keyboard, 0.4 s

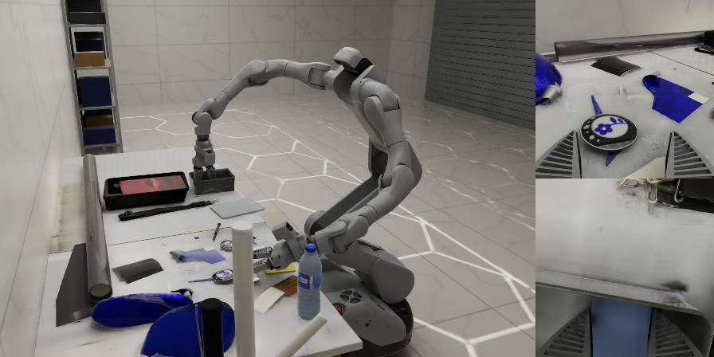R -297 813 2091, 0 100 0, -87 0 -49, 65. L -84 792 1346, -91 39 16, 17 -1 99, 98. Camera 831, 0 34 94, 100 0 0

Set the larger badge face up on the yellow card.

R> d1 r6 x8 L> a26 f9 s11 z2
